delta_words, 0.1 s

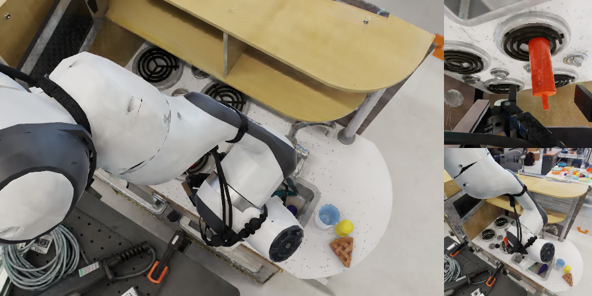R -43 955 315, -42 69 59, -81 0 -58, 66. Camera 1078, 0 94 35, 100 0 0

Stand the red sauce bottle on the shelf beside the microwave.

R left 3 down 13 near 6 ccw 1 tipleft 1 close 1
